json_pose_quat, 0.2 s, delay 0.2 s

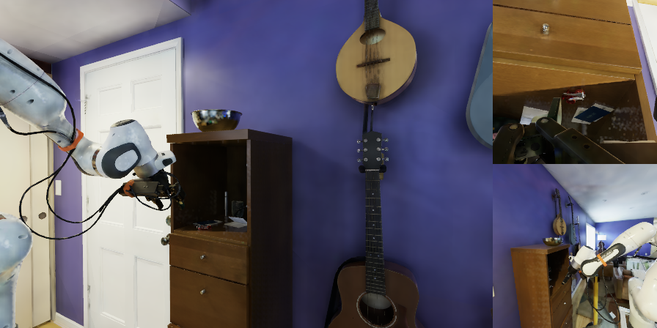R 506 21 328, 59 7 -81, -20 98 -6, 86. Camera -151 -720 494, 84 55 -1, 55 -84 0
{"arm": {"position": [0.506, 0.021, 0.328], "rotation": [0.312, -0.104, 0.944, 0.000], "gripper": 0.086}}

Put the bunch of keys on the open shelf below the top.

{"arm": {"position": [0.505, 0.016, 0.328], "rotation": [0.300, -0.097, 0.949, -0.007]}}
